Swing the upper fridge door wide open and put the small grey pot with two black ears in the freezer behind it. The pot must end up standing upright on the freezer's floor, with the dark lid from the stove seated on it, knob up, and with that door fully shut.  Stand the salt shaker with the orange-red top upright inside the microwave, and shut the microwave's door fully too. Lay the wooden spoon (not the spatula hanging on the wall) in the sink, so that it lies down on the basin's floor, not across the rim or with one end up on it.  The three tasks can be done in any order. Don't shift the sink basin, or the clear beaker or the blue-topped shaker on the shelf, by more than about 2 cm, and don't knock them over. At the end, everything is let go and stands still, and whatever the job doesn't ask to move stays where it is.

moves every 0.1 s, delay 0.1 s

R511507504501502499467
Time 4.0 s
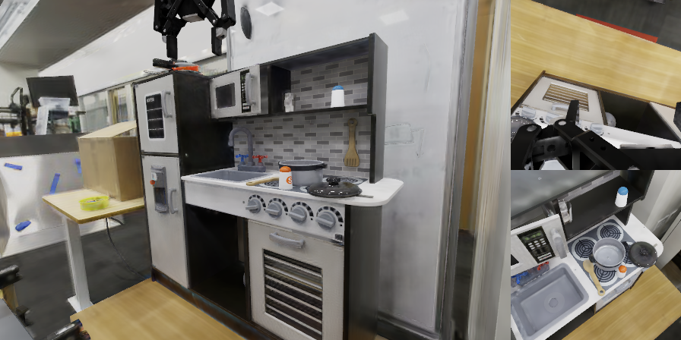C509 R474473366494600503408494539089e388391286

R522514508503504498467
R539525515505507497470
R552534520506510496480
R561540523507512496490
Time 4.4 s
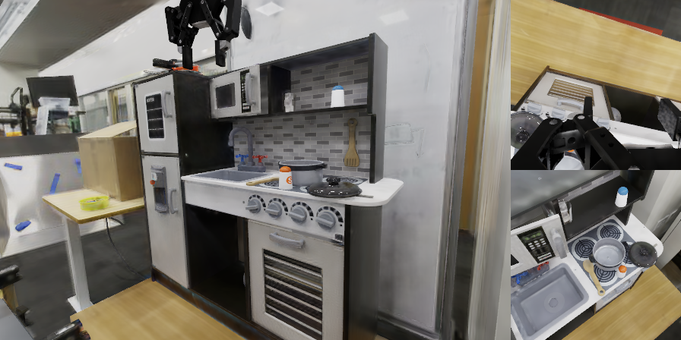C509 R481477369498600507410495543056e391391290

R566542525507512495500
R569540526507512495500
R570539527507512494500
R571538527507512494500
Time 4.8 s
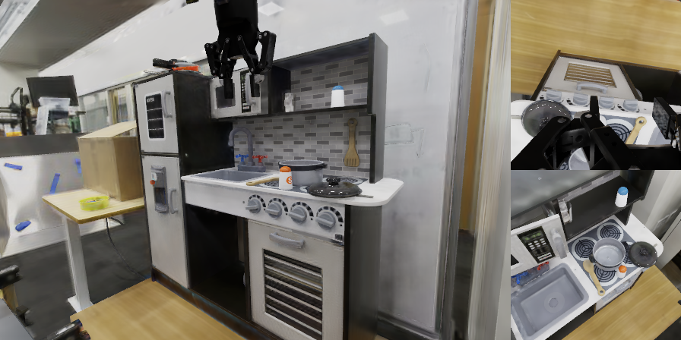C509 R498490375504599514416496554056e400392302

R571538526507511494500
R572539526506510493500
R573539525506510493500
R571537525505510493500
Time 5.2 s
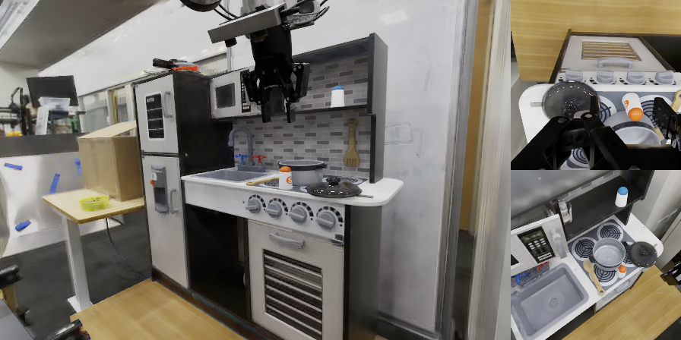C509 R517502382512597520423497564056e411397315

R568536524505509493500
R558530522504507493500
R549524519504506494500
R538517516503504495500
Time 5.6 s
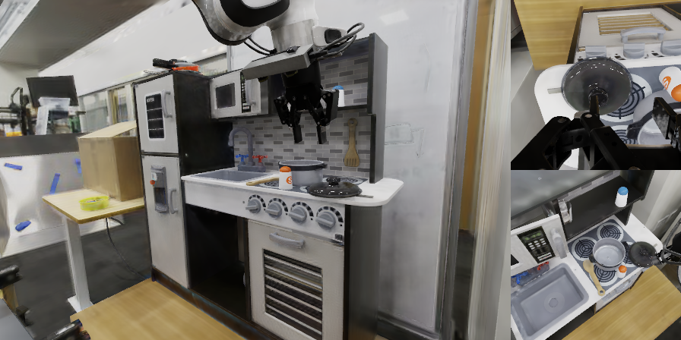C509 R532512387520596521430499571056e421404325

R531511513503503496500
R525506510502502496500
R520504509502502497500
R515502507502502498500
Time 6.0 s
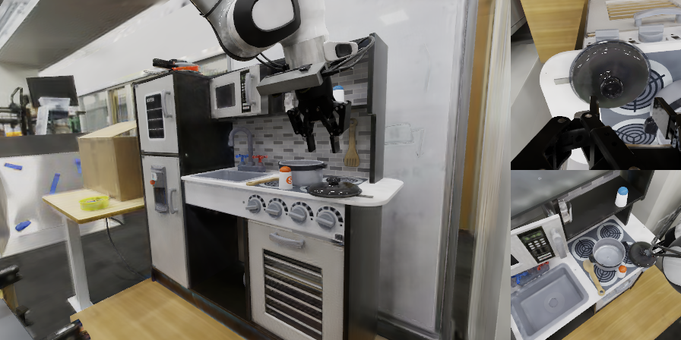C509 R539516390523595521431501573056e425409329

R511501505502502498500
R509500504
R507499503
R506499503
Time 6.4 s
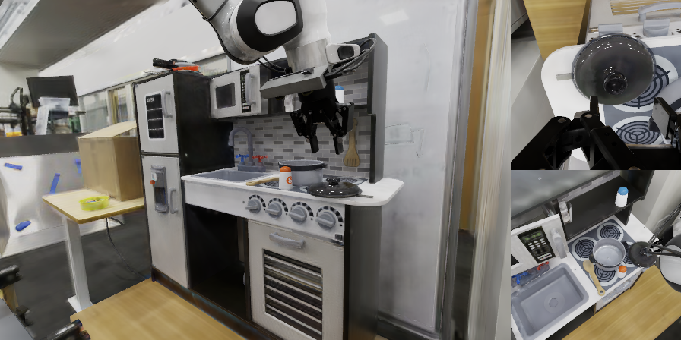C509 R540516390524595521432501573056e426410330

R506499503
R505499503
R504500502
R502500501
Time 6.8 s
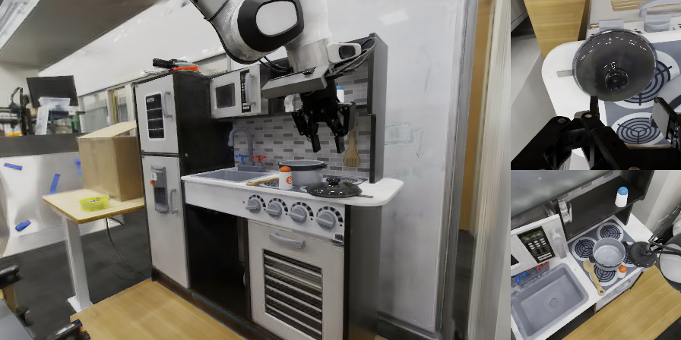C509 R541516391525594522432501574056e426410330

hold
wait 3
R502510502
R504520504
R507531506
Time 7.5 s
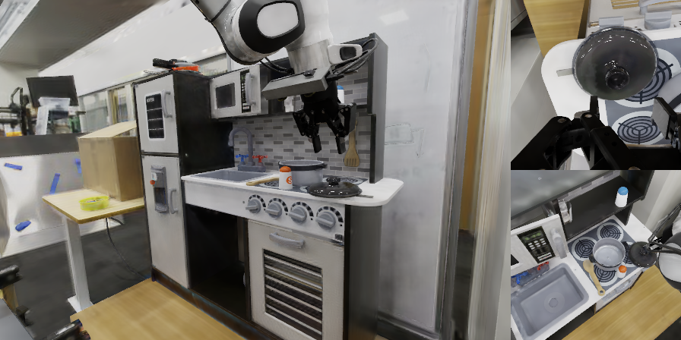C509 R542517391525594523433500574056e428411331

R510539507
R511536507
R511531507
R510523506
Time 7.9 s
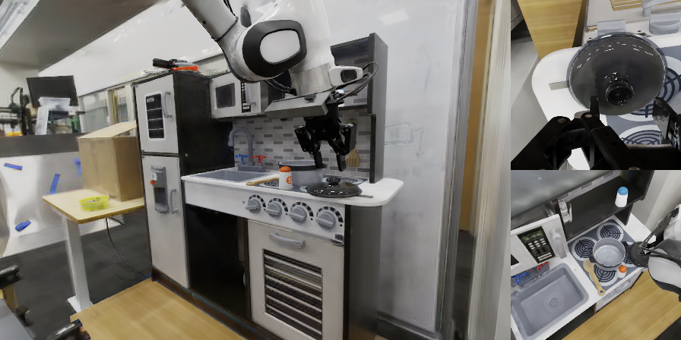C509 R543528393525594522435500576056e431416334

R509517506500497499500
R507510504500497499500
R505504503500496499500
R503501501499496499500
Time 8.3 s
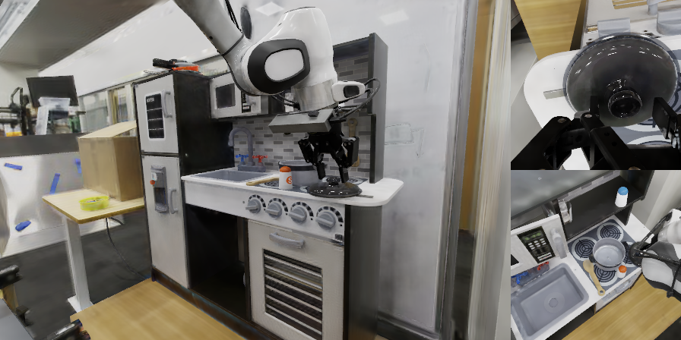C509 R545533394525594522435500576056e434420336

R501499501499496499500
R500499500499496500460
R500499499499496500460
R500500499499497500460
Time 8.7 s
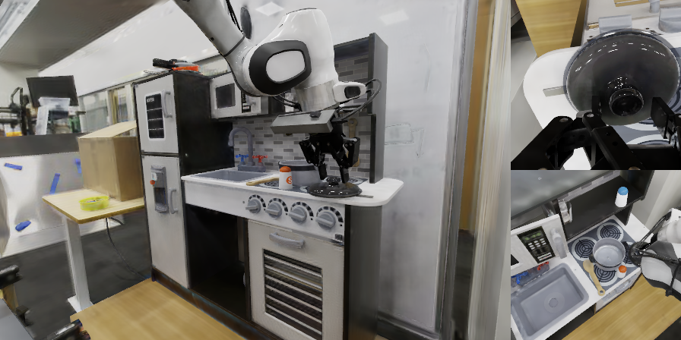C509 R546533395526594522434500575043e434420336

R499500499500498500460
R499500499500499501468
R499500499500500501469
R499500499500500501469
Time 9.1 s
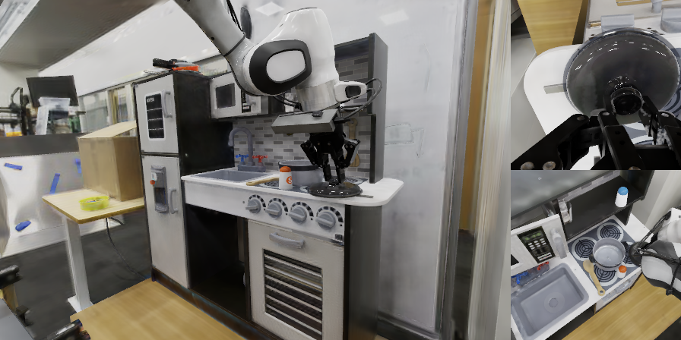C509 R546532395526594523432501574031e434420336

R498500500500500501469
R498500500
hold
hold
hold
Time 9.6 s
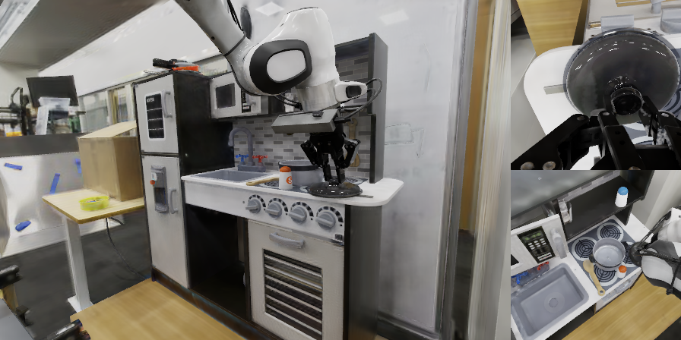C509 R546532395525594523432500574031e434420336

R500490498
R500480497
R500465497
R499452497
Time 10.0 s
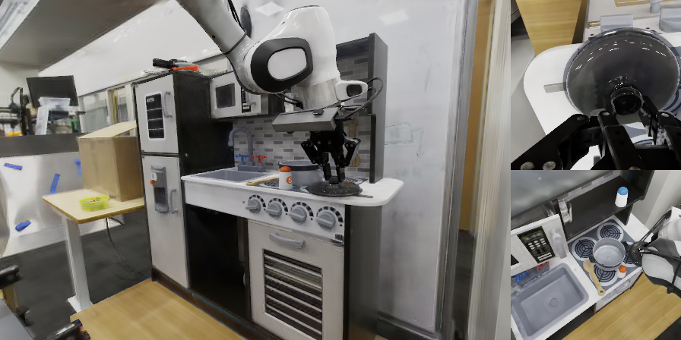C509 R546530395524594523432499574031e434419335

R498445498
R496444498
R495460498
R494477497498502499490
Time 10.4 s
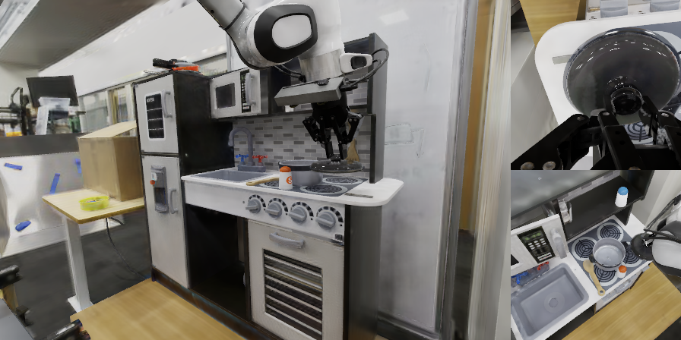C509 R547515396524594526431498572031e431415333

R495491496497503499490
R496498495497503499490
R496500495497503499490
R496499495497503499490
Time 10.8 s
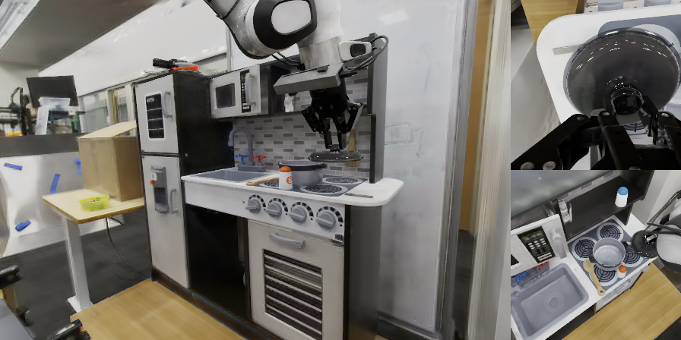C509 R546513396524594525431498572031e430414332

R496499496498503499490
R496499497
R497498498
R499497498
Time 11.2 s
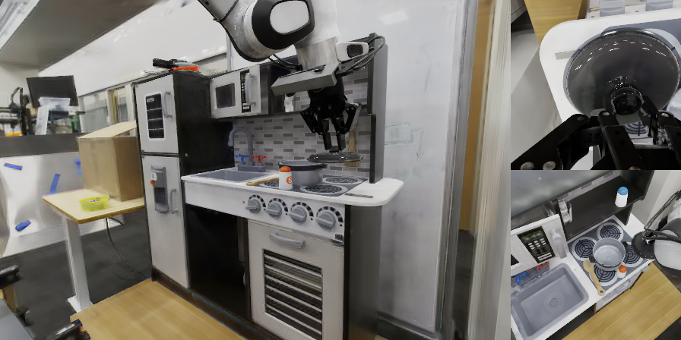C509 R545514395524594522432500574031e429413332

R500497499
R501497499
hold
hold
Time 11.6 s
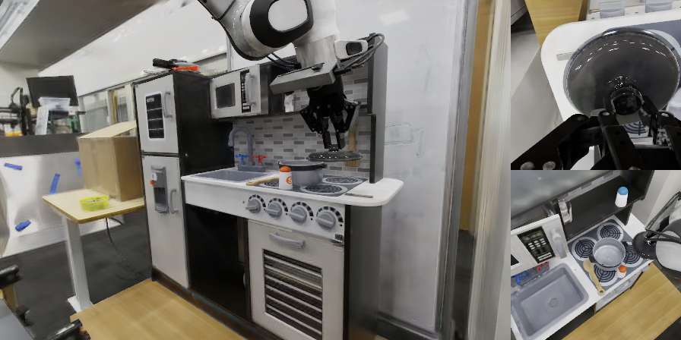C509 R545513394525594523433500574031e429413332

hold
R501501502
R500501502
R500501502
R501501502
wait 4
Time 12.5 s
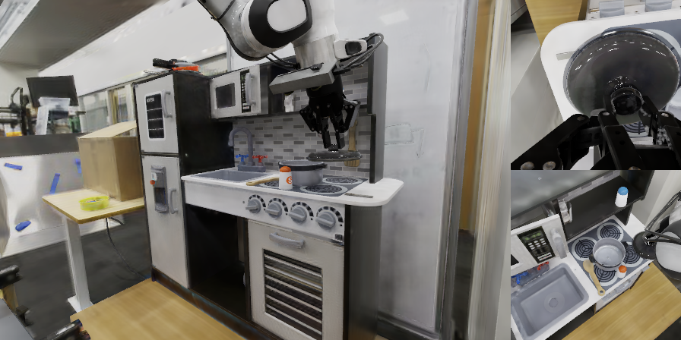C509 R545513395525594523433500574031e428412332

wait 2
R496500514
R491499528
R483498548
R478496564
R477496571
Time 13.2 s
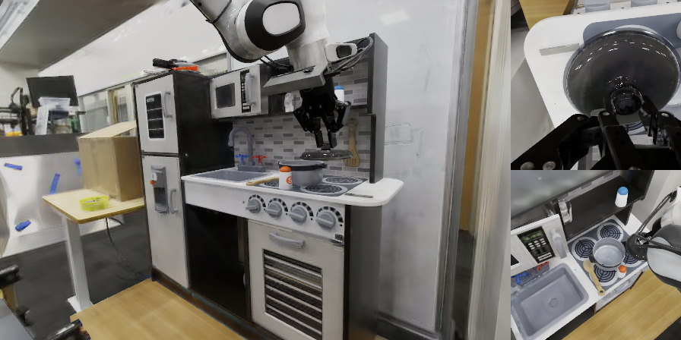C509 R540512405525594524431500573031e427413335

R478497572
R484501559
R490505546498502502490
R497511527498502502490
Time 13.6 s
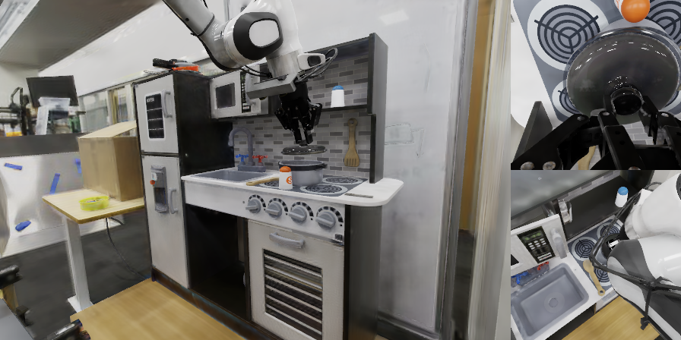C509 R532511425526593525431500572031e424416341

R503515514498502502490
R505516505498502502490
R505515503498502502490
R505509503
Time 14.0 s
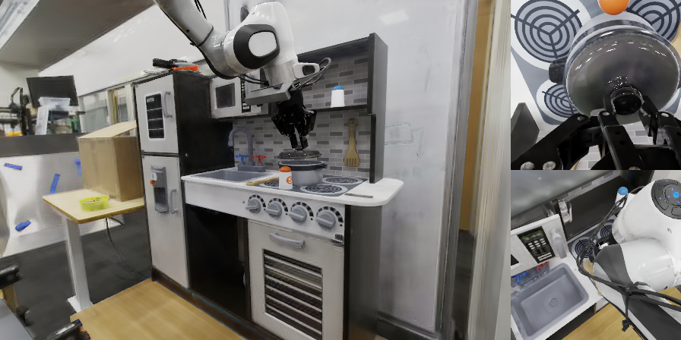C509 R531516428526594524431500573031e425419344

R505505503
R505501503
R504500502
R504500502
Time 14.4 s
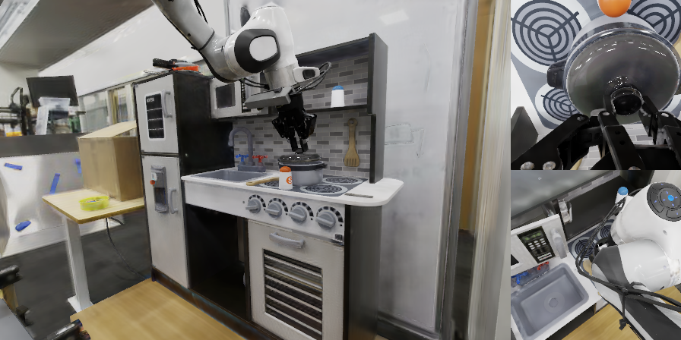C509 R532517428526594523431501573031e425420345

R504501501
R503501501
R502501500
hold
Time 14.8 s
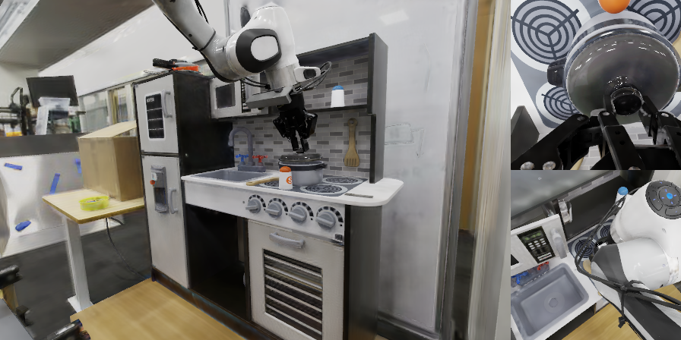C509 R533517428525594523432500574031e426421345

hold
hold
hold
hold
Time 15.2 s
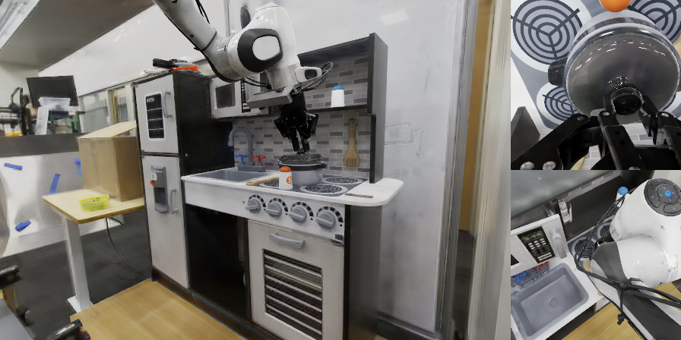C509 R533517428525594522433500574031e426421345

hold
R499503500
R500506501
R500506501
R500505501500500500521
R500503502501500499521
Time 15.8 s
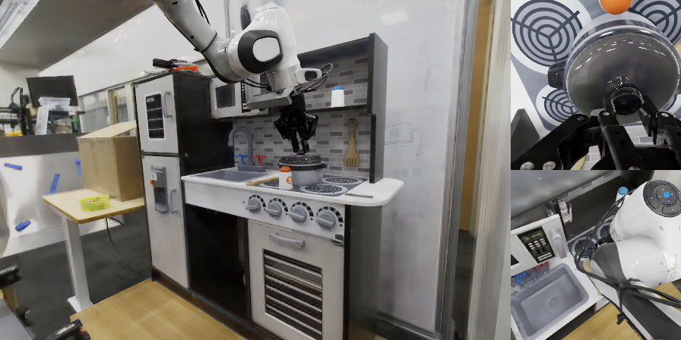C509 R533518428525594522433500574031e426422346

R500501502501500499521
R500500502501500499514
R500500502501500499505
R500500502
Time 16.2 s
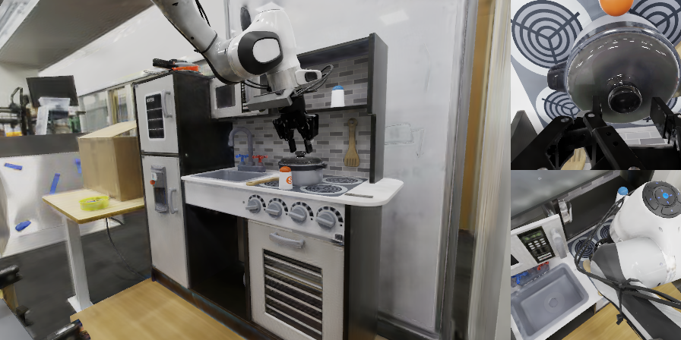C509 R533518428524595522433501574052e426422346

R500500502
R500500502
hold
hold
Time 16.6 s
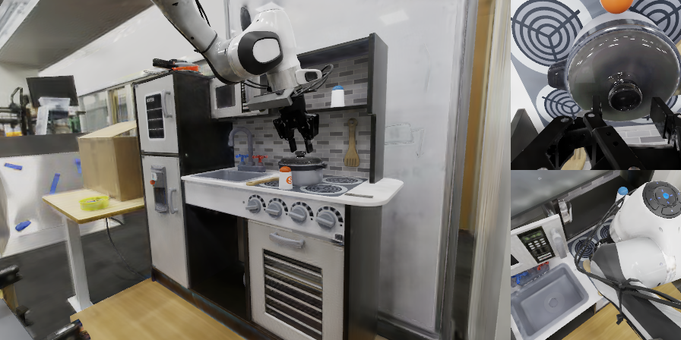C509 R533518428525594522433501574052e426422346

R498501501
R498501500
hold
hold
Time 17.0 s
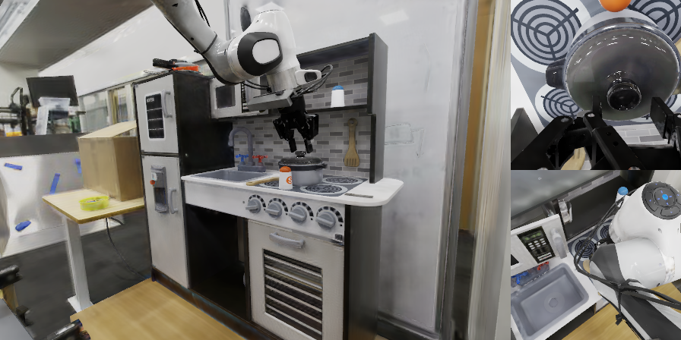C509 R533518429525594523433501574052e426422346

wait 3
R495486496
R491472493
R475461493501499499500
R460454492501498499500
R440457494502497498500
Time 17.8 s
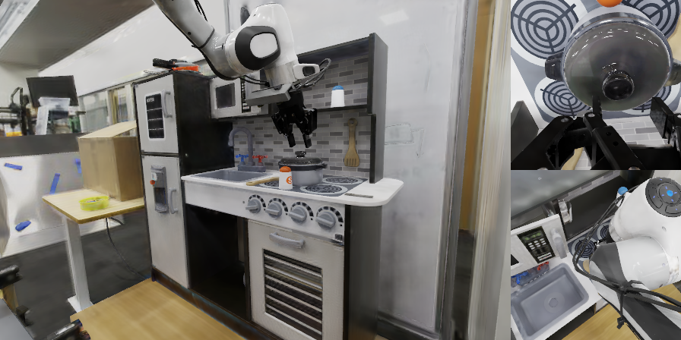C509 R530511430526593525432500573052e422417343

R426462496502497497500
R418468497502496496500
R415472496503496496500
R416473495503496495500
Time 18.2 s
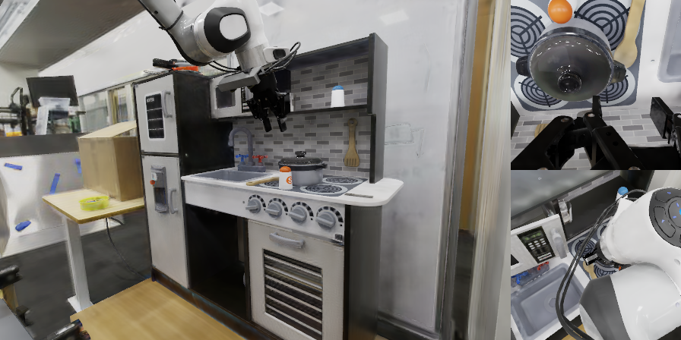C509 R509501434529591530429500570052e411407336

R419473493504496495500
R420472493504496495500
R421471494504496496500
R422471495504496496500
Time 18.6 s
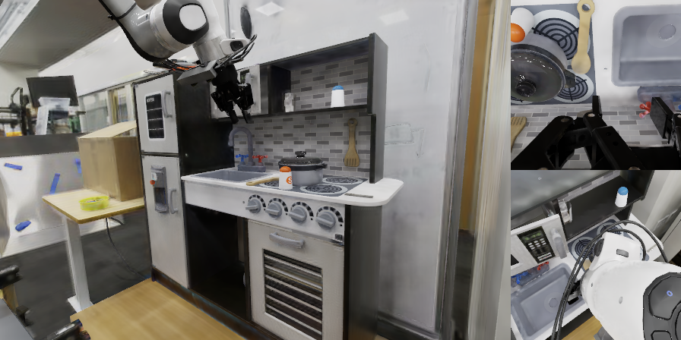C509 R488495437532588534426501568052e402399328

R424470497505496496500
R425470498505497496500
R427470498506497496500
R427470499506497496500
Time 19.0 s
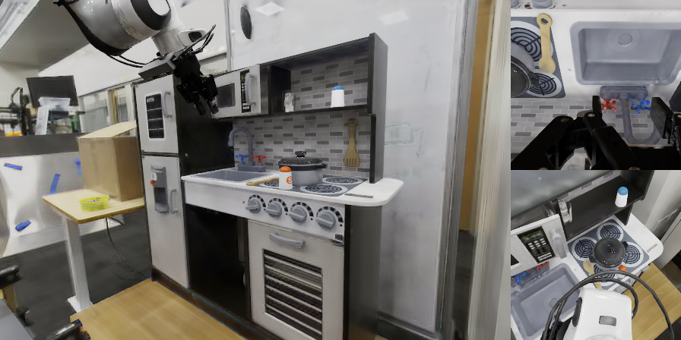C509 R462486440534585541423500564052e396393315

R428470500506496495500
R430470501506497495500
R432470502505497495500
R438470511505498494500
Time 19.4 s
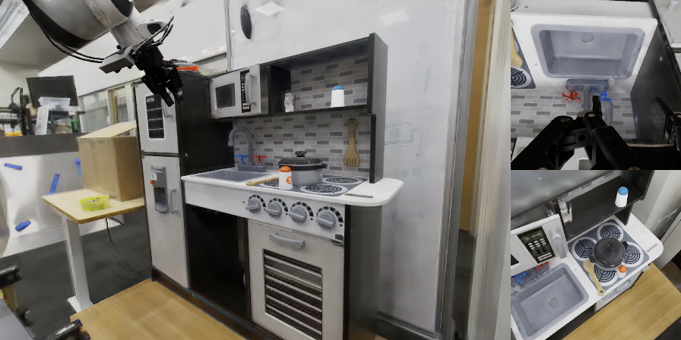C509 R437479444534580549420498559052e393391306

R444471520505499493500
R460474538505501492500
R475476555506502492500
R493481567506503492500
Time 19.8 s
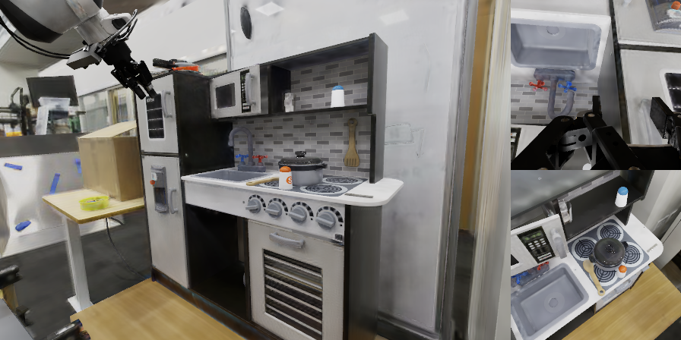C509 R417472452535575556417497556052e390392307

R505489575505504492500
R516503566503504493500
R523513557501504494500
R524515544500503495484
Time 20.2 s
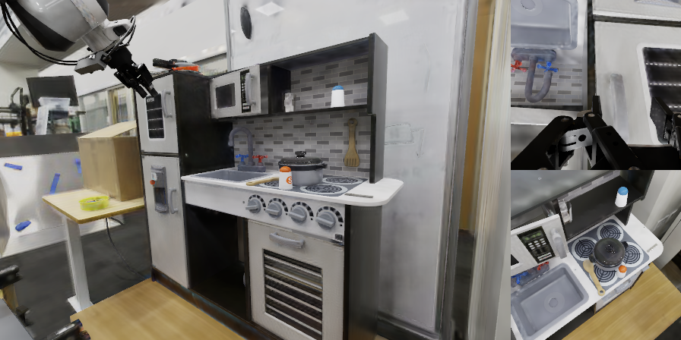C509 R416473468538572559417497556052e390394319

R525512534501503495484
R524506526501502496486
R522502521502502496500
R519498516502501496500
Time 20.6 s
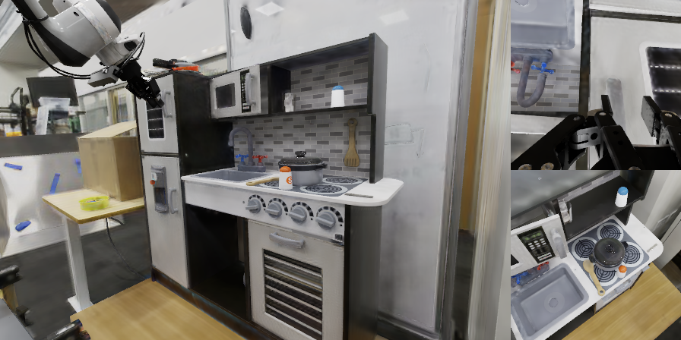C509 R419478474539572557418499557036e390397327

R517495513502501496500
R515493510502501497500
R515493509501502497500
R514493508501502497500
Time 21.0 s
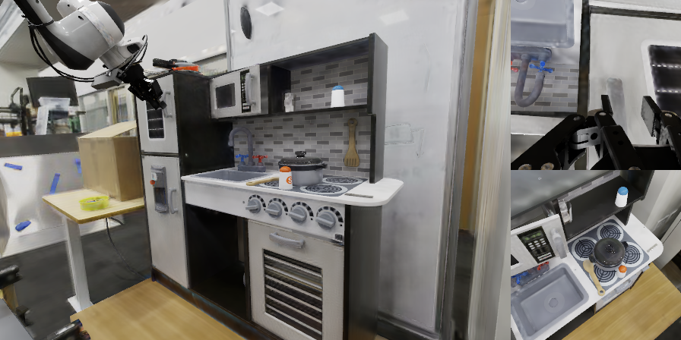C509 R419479475539572558418499557036e390398329

R514493508501502497500
R513495507501501497500
R509497504
R505499502
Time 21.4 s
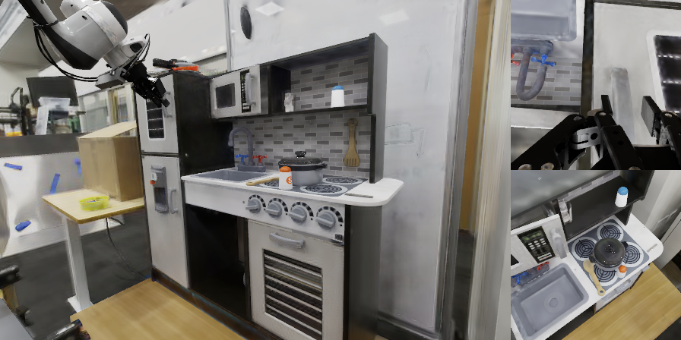C509 R423477477541570559418500558036e391398330

hold
hold
hold
R499500498
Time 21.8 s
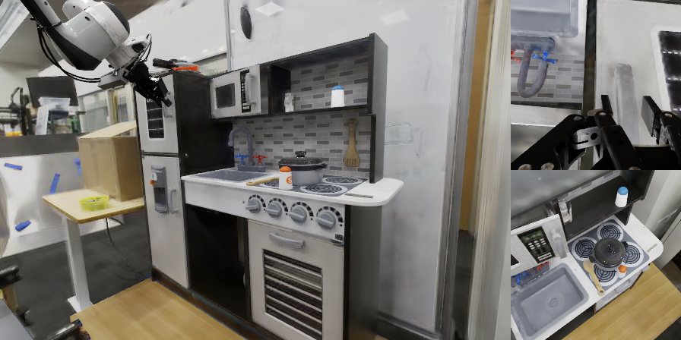C509 R423477478542570558418500558036e391399331

R499500498
R499500498
R499500498
R499500498
R498500498
R498500499
R499499499
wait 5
R500499499500501500464
R500499499500500500464
R499500499500500500467
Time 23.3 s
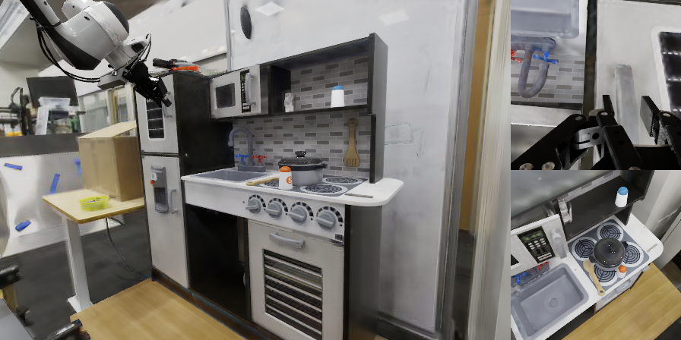C509 R423477478542570558419501558023e391399330

R499500499500500500478
R499500499500500500481
R499500499500500500481
R499501499500500500481
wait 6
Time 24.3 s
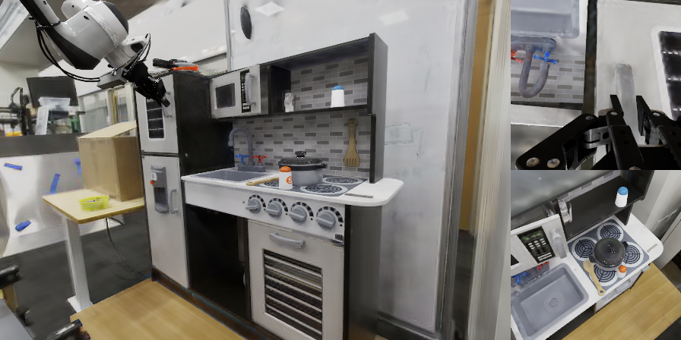C509 R423477477542570558419501558019e390399330

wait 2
R488500489500502500490
R476500477500504500490
R460500468499505500490
R448500462499506501490
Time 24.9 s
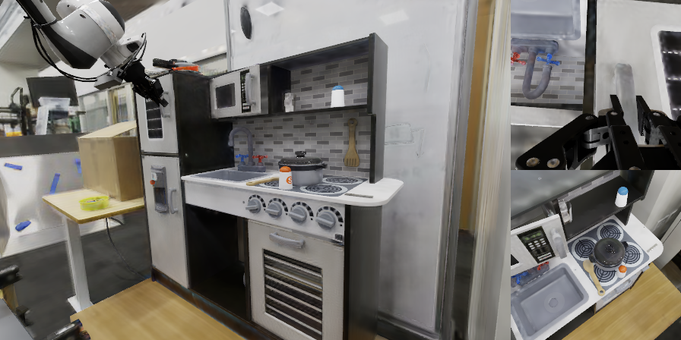C509 R421477475545569557421500561019e390398328

R438500462499505501490
R433500465500505501490
R430500471500505501490
R430500478500505501490
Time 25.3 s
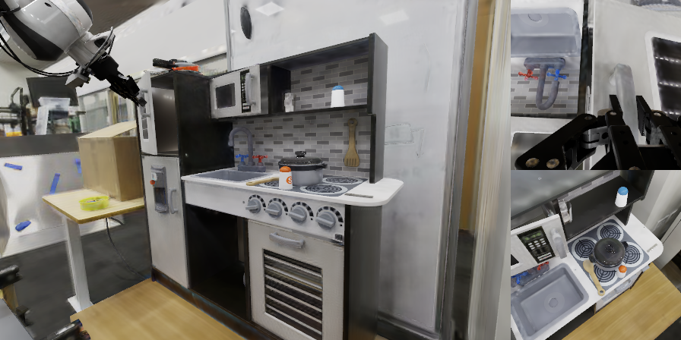C509 R403477464550569552428501569021e385395321

R430500485500505500490
R431500491500505500490
R433500498499506501490
R435500504498507501490
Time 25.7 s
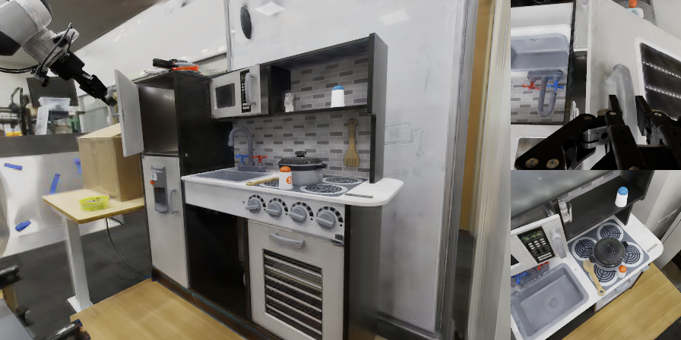C509 R382477460553568550431500573021e381395320

R436500510498508501490
R433500516498509501490
R431501523498508502490
R430501528497508502490
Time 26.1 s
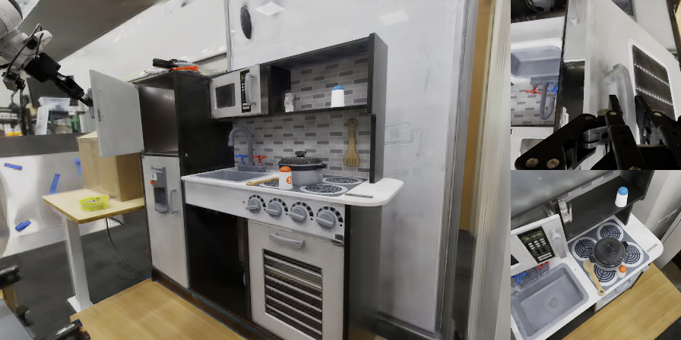C509 R365477461558567546438500579020e375398327

R431501536497508503514
R432501542497508503500
R435501548498508503505
R440505552498509503500
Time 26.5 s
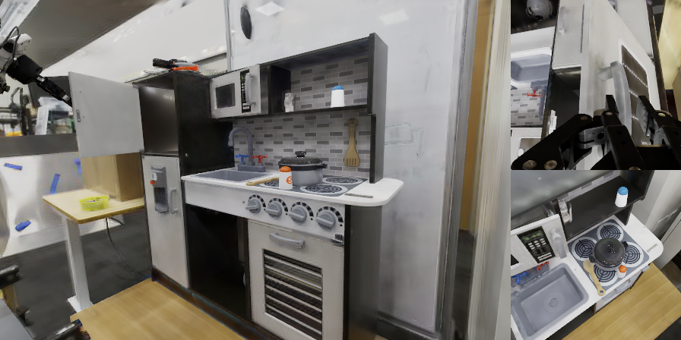C509 R347474468562567542444500583033e365407339

R451511552497509504492
R459516552496508504500
R464516540495506504500
R464513529495504505500
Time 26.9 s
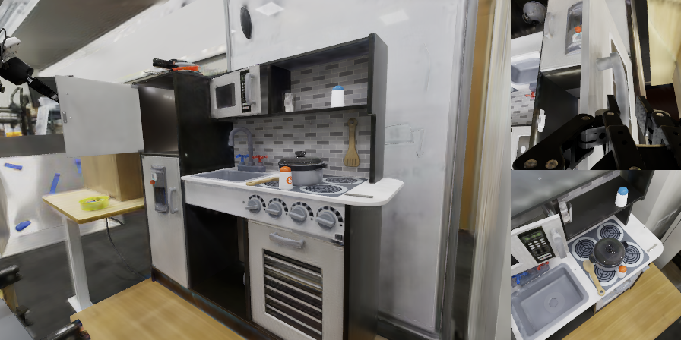C509 R336474477565566538450499587024e356420350

R452504505495502506500
R441500483494500506500
R442500470493498507500
R449502466493497507500
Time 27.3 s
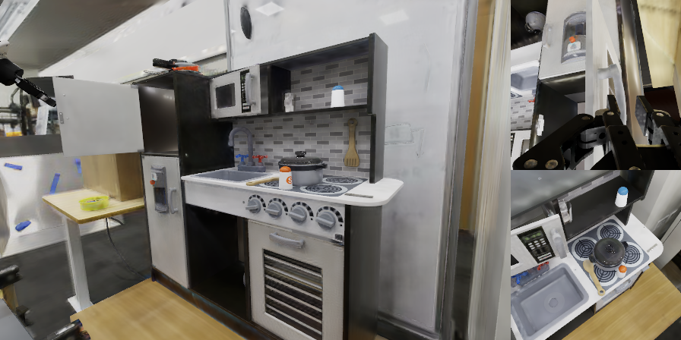C509 R322472477565567536454498589024e347434355

R475508472492495508500
R500513478491494509500
R524517478489492511500
R537520475489489513500
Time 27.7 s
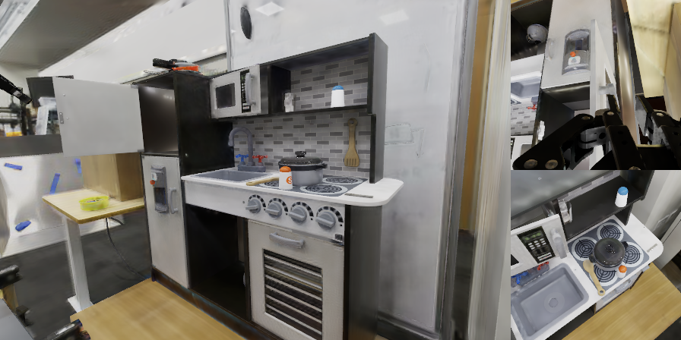C509 R312471469560571537449499586024e346428350

R552524465486485516500
R563533450483481516500
R579554435478478512540
R591581424475476508540
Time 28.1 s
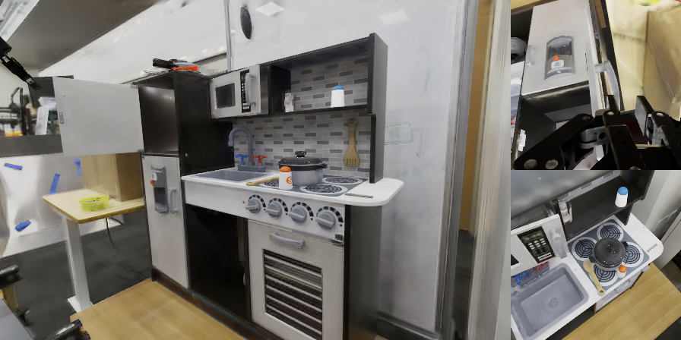C509 R323457471540580544439487578027e362410341

R601601423473476505540
R610607424474476504540
R614604428476479503534
R500500500500500500524
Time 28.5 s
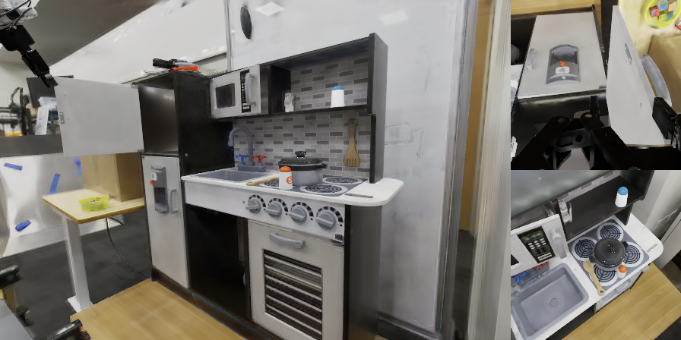C509 R338460463529586542428490569066e373399329

R500500500500500500514
R497492504502500501505
R498493504
R499496504
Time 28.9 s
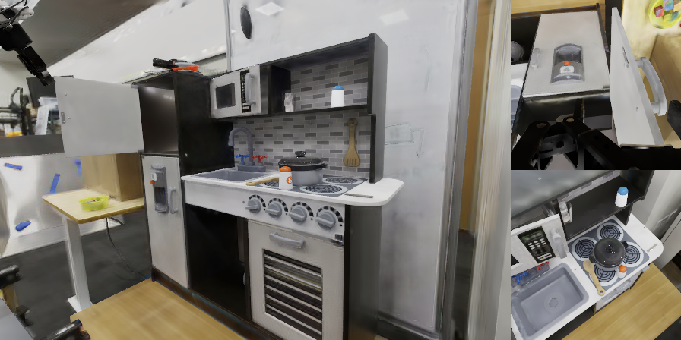C509 R338460462530586542428491569080e374398327

R500499505
R500501505
R500501505
R500501505
R505507496498499503500
R510513486496498504500
